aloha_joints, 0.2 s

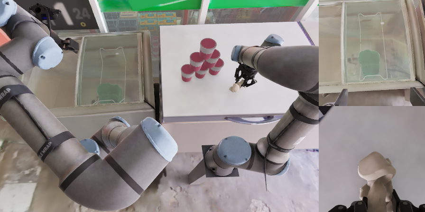R joints -103 -108 -112 -63 102 -139, 435 -487 44, -17 25 -95, 83 56 0, 35. L joints -44 -54 -111 -85 71 43, 375 374 412, 46 0 -89, 0 -100 0, 88. Camera -180 -9 938, 48 1 -88, -2 -100 -2
[-0.765, -0.944, -1.936, -1.485, 1.233, 0.742, 1.00, -1.803, -1.883, -1.962, -1.101, 1.778, -2.421, 0.39]

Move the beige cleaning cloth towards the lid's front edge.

[-0.765, -0.944, -1.936, -1.485, 1.233, 0.742, 1.00, -1.775, -1.843, -2.020, -1.081, 1.783, -2.403, 0.28]
